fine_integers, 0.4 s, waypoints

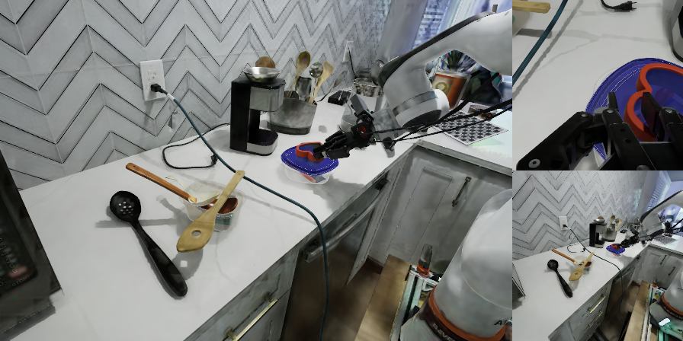R 428 -225 104, 74 39 -55, 46 -89 0, 30. Camera 162 513 496, 47 -71 -52, -81 -58 7
42816,-22525,10399,-25115,-6186,-13447,2997

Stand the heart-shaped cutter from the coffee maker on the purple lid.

38277,-24856,15765,-25127,-6099,-13417,3028
